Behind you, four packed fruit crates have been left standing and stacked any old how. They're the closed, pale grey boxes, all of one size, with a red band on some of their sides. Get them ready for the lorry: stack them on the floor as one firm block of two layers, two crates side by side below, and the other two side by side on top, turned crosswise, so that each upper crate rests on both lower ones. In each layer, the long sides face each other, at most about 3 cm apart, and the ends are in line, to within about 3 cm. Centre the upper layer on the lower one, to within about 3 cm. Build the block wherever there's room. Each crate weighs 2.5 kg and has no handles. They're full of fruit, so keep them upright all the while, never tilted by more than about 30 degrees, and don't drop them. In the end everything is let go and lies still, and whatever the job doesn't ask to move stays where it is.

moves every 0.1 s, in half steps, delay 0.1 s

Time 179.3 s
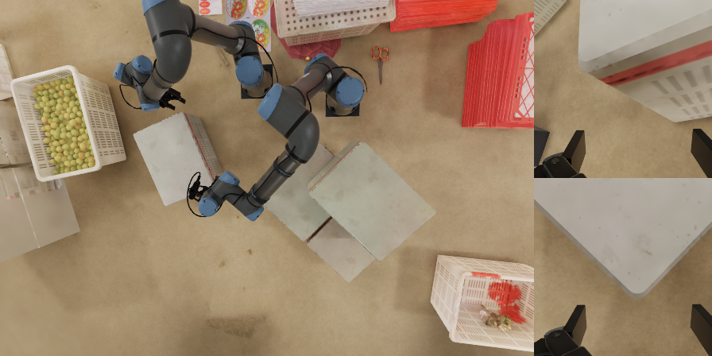C600 R401840194478597509539501592087 L353859296557572461418549470088

L369382531504466534500
L356348544505460540500
L363328552507458542500
L385324553508462537500
L415348548509468529500
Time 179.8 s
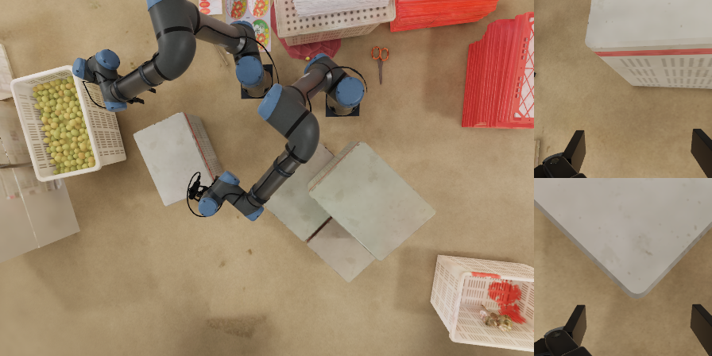C600 R401840194478597509539501592087 L324827305543588480419527448088

L449394534506480519500
L478452517503490510500
L494486503
hold
hold
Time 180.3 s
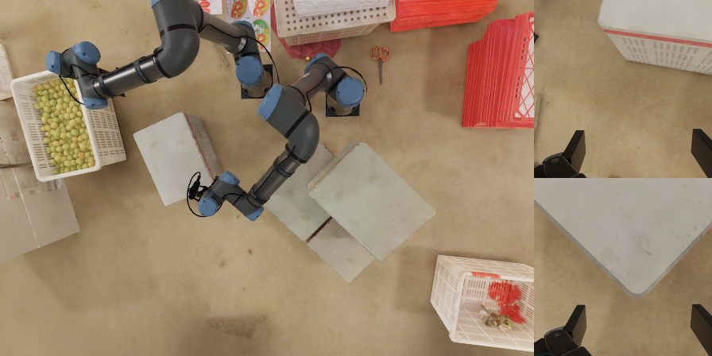C600 R401840194478597509539501592087 L318813310536592486422522441088

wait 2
L481514474498492502500
L437552406493468513500
L391600317489442523500
L377634252485424530500
L424594327490448519500
L450584343492454517500
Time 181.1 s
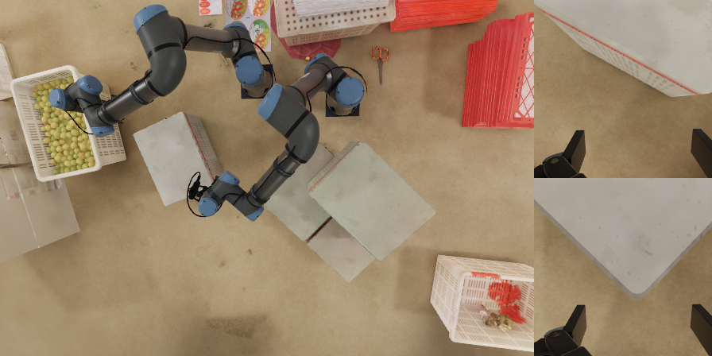C600 R401840194478597509539501592087 L299833274527596491448506415088

L471558389493468513500
L477550402495474511500
L495514474498494502500
hold
hold
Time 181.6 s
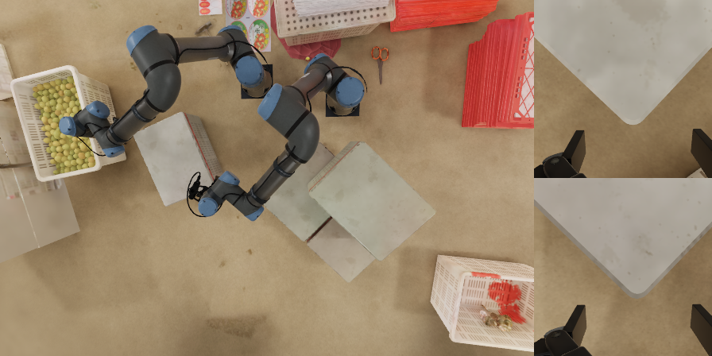C600 R401840194478597509539501592087 L295840260522597491460501408088

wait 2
R500510502 L498512500
R500522504 L496522502
R499530506 L494530503
R499532506 L496532504
R499532506 L498534502
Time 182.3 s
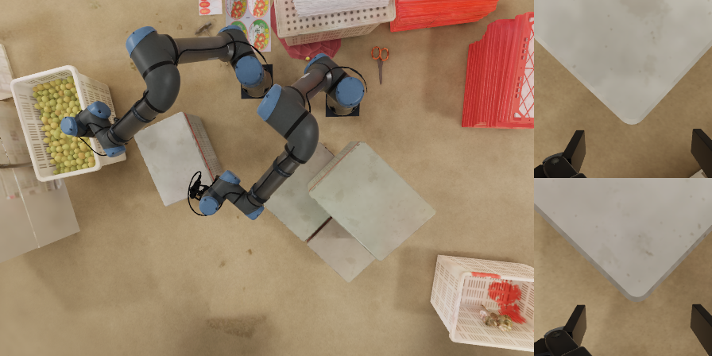C600 R401844195478597508539501592087 L294844260522597491460501408088

R502534504 L500534502500498500500
R502532502 L500534502
R502532502 L500532502
R502522500 L502522502
R500520502 L504520502
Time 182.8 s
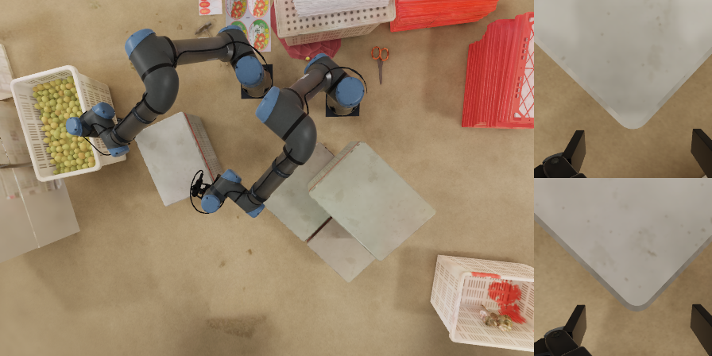C600 R401851195478597509539501592087 L294851260522597491461501408088

R498518502 L504520502
R498520502 L504520500
R494518505 L508518497
R491516505 L512514497
R489514505 L514514496
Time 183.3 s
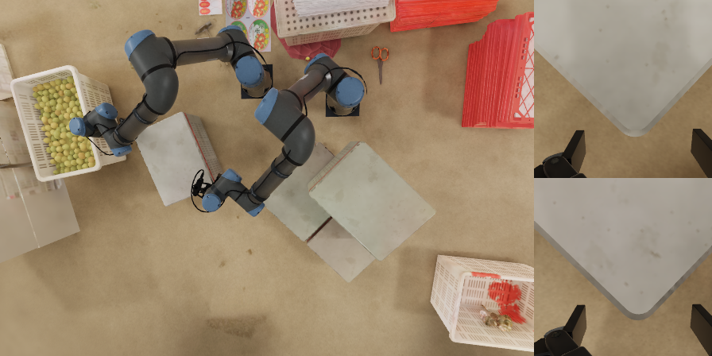C600 R400855196478597509539501592087 L295854259522597491461501408088

R490508503 L512510497
R492504503 L511504495
R491502505 L511498495
R492500503 L509496495
R492500503 L506496497
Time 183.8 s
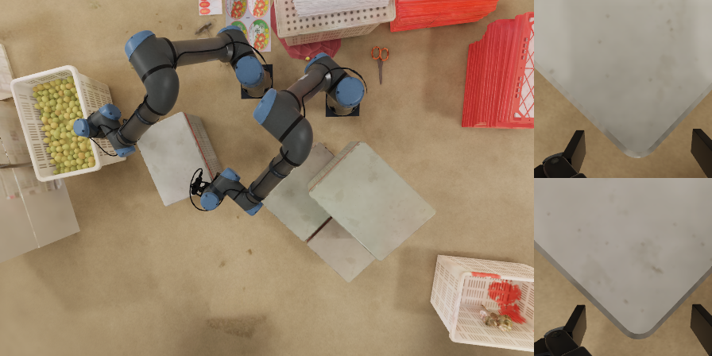C600 R398856197478597509539501592087 L298856259523597491461501408088

R494500503 L506498497
R496500502502498500491 L506498497500498500491
R500500502502498500491 L504496498500498500491
R500500500500500500485 L502496500500498500485
R502502500500500500493 L500496500500500500494
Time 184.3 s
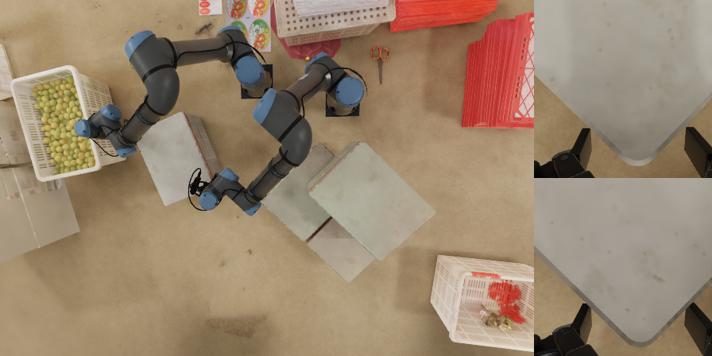C600 R397855197478597509538500592078 L298856258523597492461501408078

R502500502500500500490 L500496500500500502490
R503502506502500500495 L500496500
R501500506502500500492 L500496500500500502493
R500500504
R500500504502500500493 L502500500500500498493
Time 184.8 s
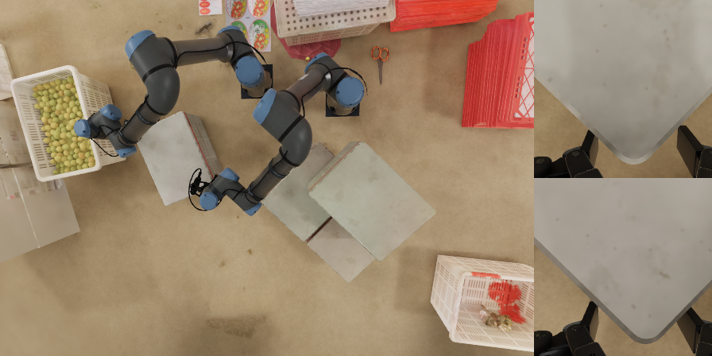C600 R397855196478597508538501592065 L298855258522597492461501408066

R501500506 L502500500
R501500506502500500494 L502500500500500498493
R500498504
R498498504500500500493 L502502502500500500494
R500496502
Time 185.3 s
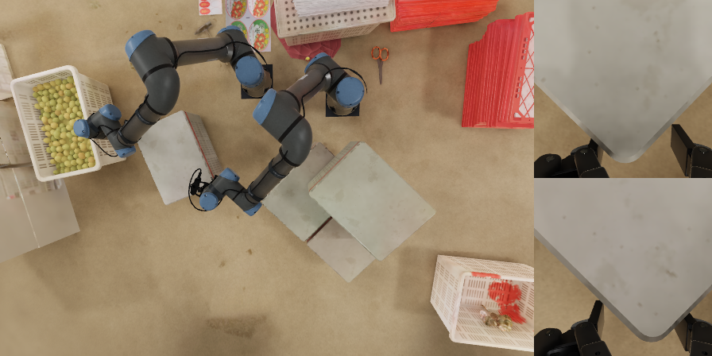C600 R397855196478597509538501592059 L298855258522597492461501408059

R498496502500500502493 L502502502500500500494
R500496504 L502502502500500498495
R498496504502500502494 L502502502500500498493
R499496506 L502502500500500498493
R498496504502502500493 L502502498500500500490
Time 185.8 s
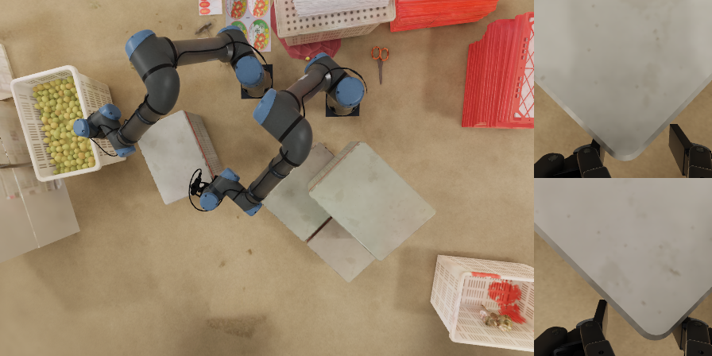C600 R397855196478597508538501592053 L298855259522597491461501408056

R498496504502502500493
R498496504500500500490 L502500498
R496496502500500502490 L504500498
R496496502500500502460 L504500498
R496496502500500502460 L504500498
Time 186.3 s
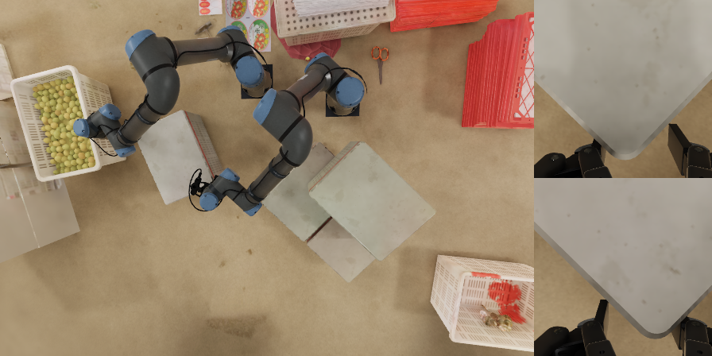C600 R398855196478597509539500592051 L298855259522597492461501408054

R496496502500500502460 L504500498
R496496502 L504500498
R494496503 L504500498
R494496503 L504500498
R494496503 L504500498
R494496503 L504500498
R494496503 L504500498
R493494505 L506498495
R491492505 L507496495
R491488505 L507492495
R491486505 L507490493
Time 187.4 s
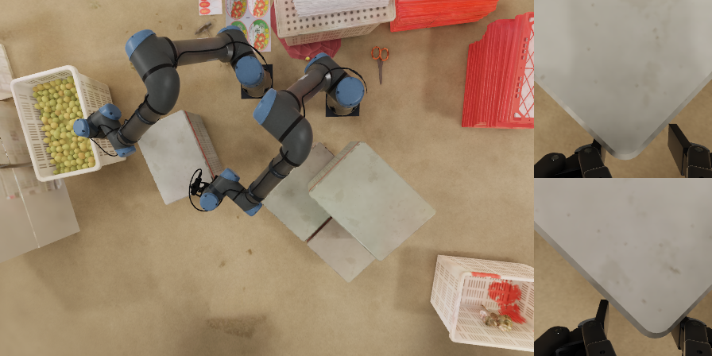C600 R398855196478597509538500592051 L298854259522597492461501408054

R491480507 L505484493
R491474505 L505480491
R491476505 L505484491
R489480505 L503490492
R491486505 L503496492
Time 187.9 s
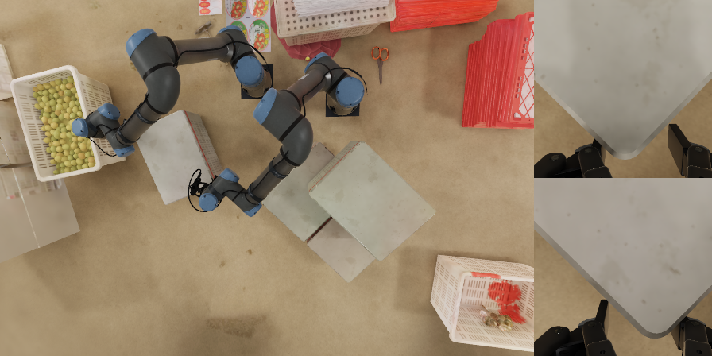C600 R398853196479597509538500592051 L298852259522597492461501408054

R491486505 L503496492
R491486505 L505496491
R491486505 L505496491
R491486505 L505496491
R491486505 L505496491
R489482505 L505492491
R489478507 L505488489
R491472507 L507482487
R493468509500498502490 L506478485
R501466510500496502490 L507476477498494500490
R508466513500492504490 L509476469498490498490
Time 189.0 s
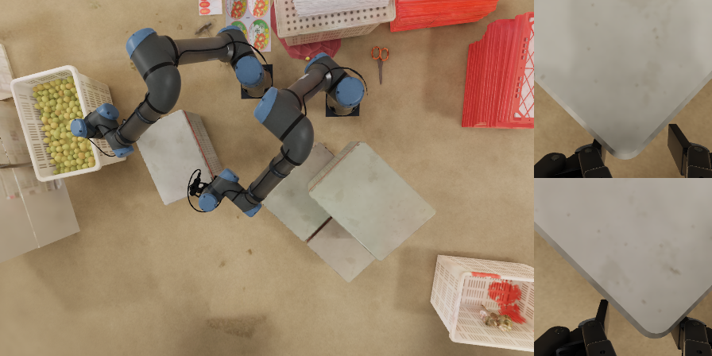C600 R399851196479597509537499593051 L298849258522597492461501408054

R516472516500490504490 L510482463498486498490
R518476516498488504490 L509486459498488498490
R513482513498492504490 L510496465500490498490
R512482513498492504490 L510496463500490498490
R512484513500492504490 L512498464500488498490
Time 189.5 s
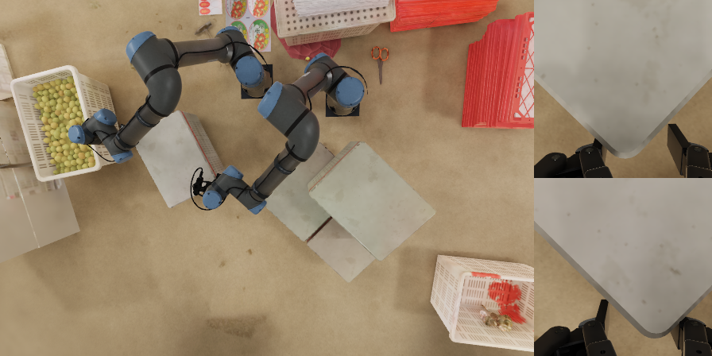C600 R404848198478597507530500595050 L299846252523597494469501405053

R512482515500490504490 L510498465498488498490
R512484513500490504490 L512498464498488498490
R512482513498490504490 L512498462500490498490
R511484511498490504490 L512498462500490498490
R510484513498490504490 L512498462500490498490
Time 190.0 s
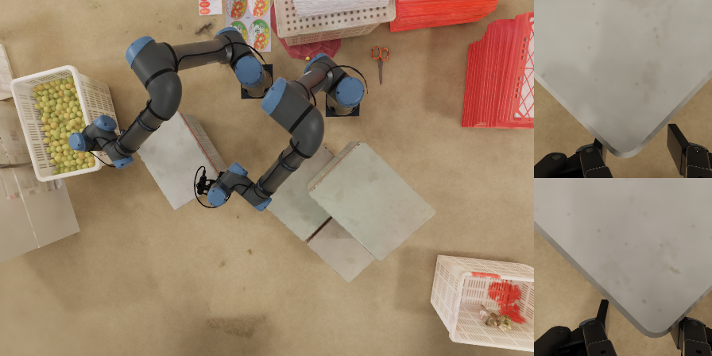C600 R409848201478597505522500598050 L300846245523597496477501403053

R510484513500490504490 L512500462500488498490
R510484513500490502490 L512500464500488498490
R509482511500490504490 L512500464500488498490
R507484511498490504490 L512498464498488498490
R507484511498492504490 L512498462498490498490
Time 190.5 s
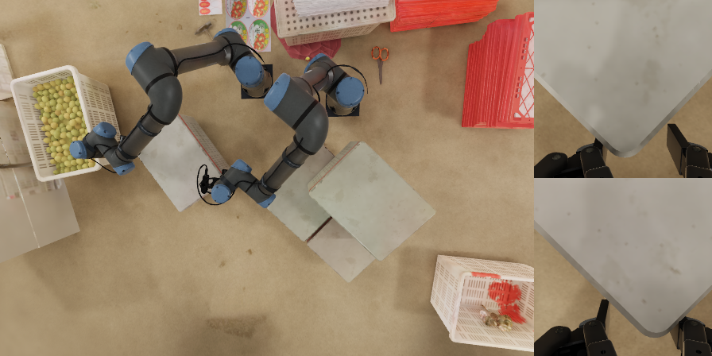C600 R414847203478597504514499599050 L301845239523597498486501401052

R505484511498492504490 L510498465500490498490
R508484513498490502490 L512498462500490498490
R508484513498490504490 L512498462500488498490
R505482511498490504490 L512498462500488498490
R505482511498492504490 L512498464500488498490
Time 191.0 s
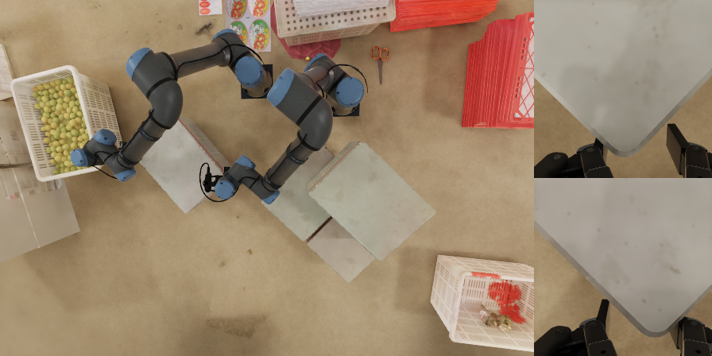C600 R417846206477597501506500600049 L302845232524597499493501400052

R505482509498490504490 L512498462500490500490
R505482506498492504490 L514496464500490498490
R504480502498492504490 L514494462500492498490
R504478498498492504490 L516494464500492498490
R504480500498494502490 L516496468500494498490
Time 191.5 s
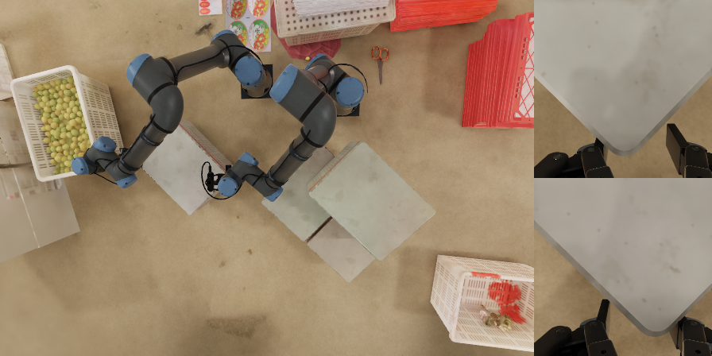C600 R420845207477597500499500600049 L303843225523597501500501400051

R505478491 L519492470
R504476483 L521490469
R507474477498498504490 L522488465500498498490
R500476484 L517490474
R502476484 L517490476
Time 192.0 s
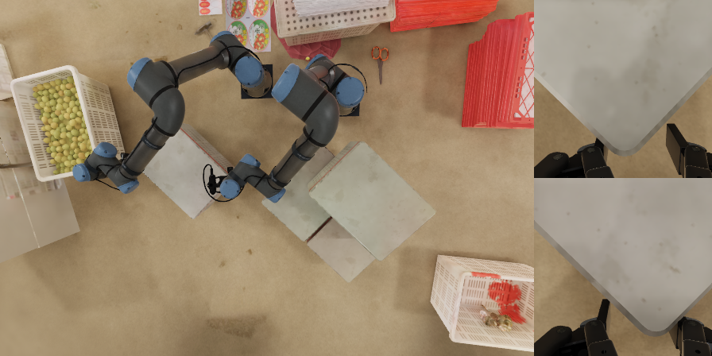C600 R423843203478597499497500600048 L306841220523597502503501400051

R502476482 L519490476
R502474480 L519488474
R501470476 L519484472
R503468473 L521480469
R506464467 L524476461
